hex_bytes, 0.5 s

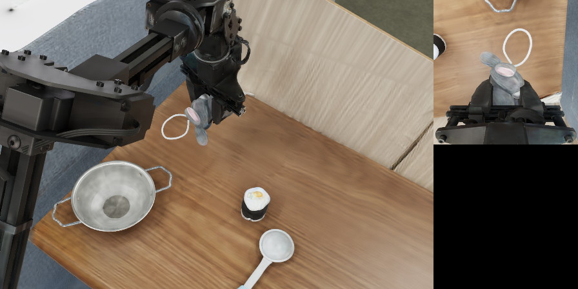R -5 559 484, 1 100 5, -70 -2 71, 31. Camera 641, 0 80 60, 100 0 0

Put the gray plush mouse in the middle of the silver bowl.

B138837FC7FA7A780D914
